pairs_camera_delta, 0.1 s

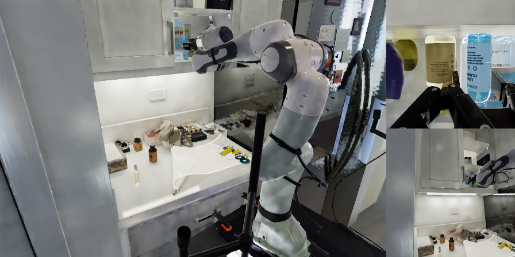R -30 -427 1235, -48 -13 87, -87 18 -46, 45. Camera 678, 0 -92 -39

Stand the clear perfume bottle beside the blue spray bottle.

position x=+38 y=+18 z=-71 rotation rx=-0.2 ry=-0.1 rz=-0.6 grip=-1
